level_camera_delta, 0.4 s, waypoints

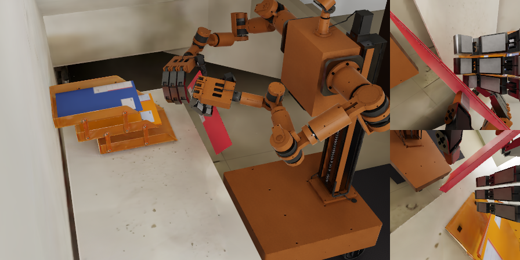R -8 1234 1907, 36 93 -12, 88 -29 38, 74, tips -132 -43 139, -176 -128 132, -152 -157 130, -128 -183 116. L 54 1181 1761, 6 91 41, -84 27 -48, 0, tips -138 70 117, -116 87 109, -72 90 95, -46 109 82. Base. Head 0 42. Camera 1374, 0 61 80, 100 0 0

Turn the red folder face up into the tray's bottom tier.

R504503493500500500499t500501500m500500500r500500500 Lt499500500i499501501m499501500r500500499 B500500500 E500500
